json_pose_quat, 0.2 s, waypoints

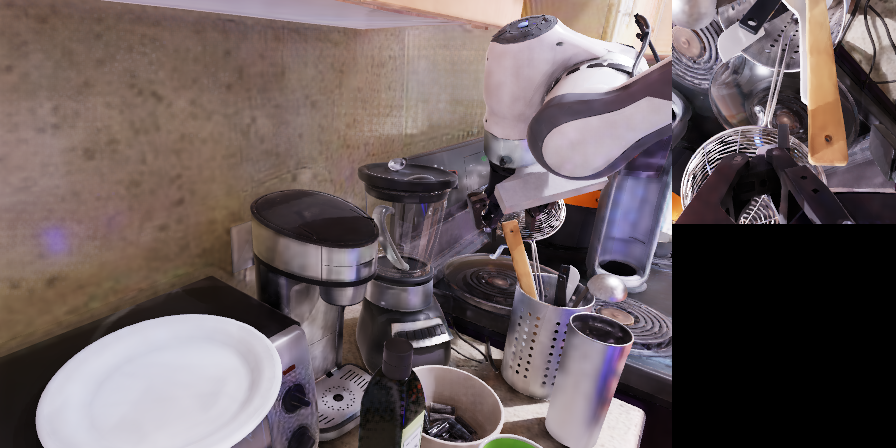R 533 -212 265, 7 -46 -88, 69 67 -29, 57. Camera 292 505 527, 62 -70 -35, -74 -67 3
{"arm": {"position": [0.533, -0.212, 0.265], "rotation": [0.122, 0.351, 0.905, -0.210], "gripper": 0.057}}

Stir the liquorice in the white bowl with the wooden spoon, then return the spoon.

{"arm": {"position": [0.528, -0.214, 0.261], "rotation": [0.122, 0.351, 0.905, -0.208], "gripper": 0.058}}
